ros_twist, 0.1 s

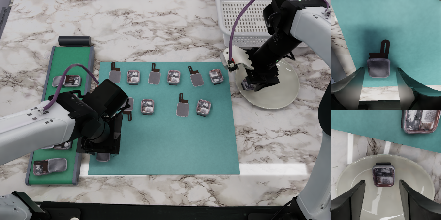R 393 -244 45, -11 35 -93, 97 26 -2, 55. L 186 163 18, 16 0 -99, -2 -100 0, 52. Camera 7 3 704, 40 0 -92, 2 -100 1

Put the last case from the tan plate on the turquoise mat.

right_twist: {linear: {x: 0.000, y: 0.000, z: -0.024}, angular: {x: 0.00, y: 0.00, z: 0.00}}
right_gripper: {position: 0.056}
left_twist: {linear: {x: 0.000, y: 0.000, z: 0.000}, angular: {x: 0.00, y: 0.00, z: 0.00}}
left_gripper: {position: 0.052}
